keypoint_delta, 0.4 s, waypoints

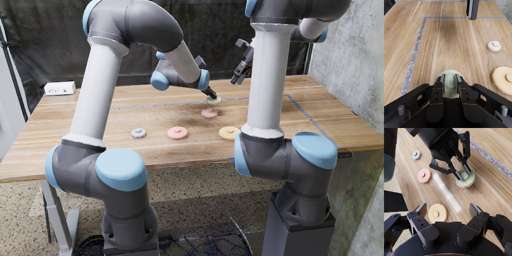R 175 530 1247, -52 85 -9, 41 34 84, 85. L 84 608 1310, 70 71 10, 15 -1 -99, 20. Camera 713, -1 51 86, 100 1 0

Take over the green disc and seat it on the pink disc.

R484570552512498482429457512 L500500500497501519502500480
